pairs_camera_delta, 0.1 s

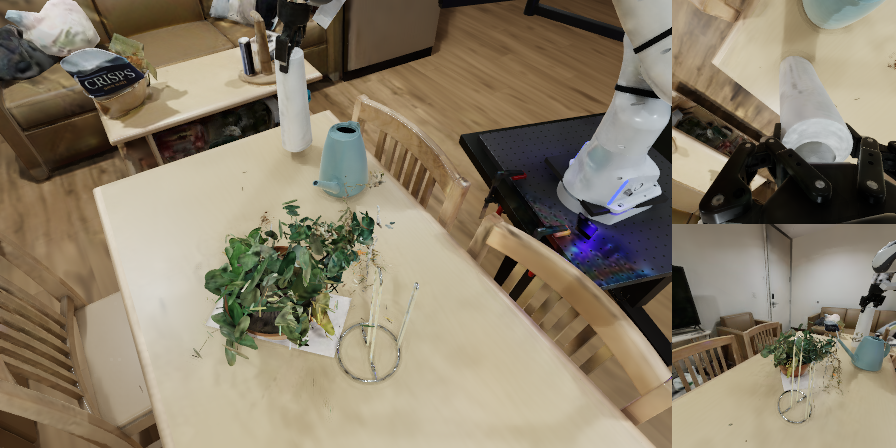R -116 -402 1046, -16 59 79, -30 74 -60, 69. Camera 816, -1 -65 -76

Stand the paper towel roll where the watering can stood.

position x=-2 y=+18 z=+20 rotation rx=+0.5 ry=-1.3 rz=+0.6 grip=-39
